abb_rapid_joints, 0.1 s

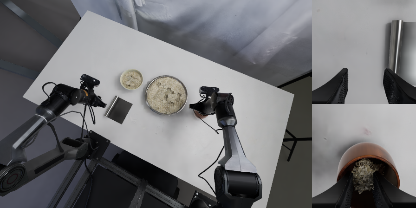R joints 22 124 -97 -1 64 0, 418 -141 74, 8 3 -100, 35 -94 0, 21. L joints 11 75 -38 4 48 6, 225 354 114, 22 9 -97, 2 -100 -9, 37. Camera 168 -2 786, 24 12 -96, 44 -90 0
T_ROB_R: MoveAbsJ [21.9,124.3,-96.5,-0.9,63.8,0.0], vmax, fine, tool0;
T_ROB_R: g_MoveTo 20.9;
T_ROB_L: MoveAbsJ [11.3,75.4,-37.7,3.7,48.2,6.5], vmax, fine, tool0;
T_ROB_L: g_MoveTo 36.9;

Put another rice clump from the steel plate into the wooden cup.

T_ROB_R: MoveAbsJ [21.5,124.8,-96.0,-1.3,63.0,-0.2], vmax, fine, tool0;
T_ROB_R: g_MoveTo 13.9;
T_ROB_L: g_MoveTo 37.6;
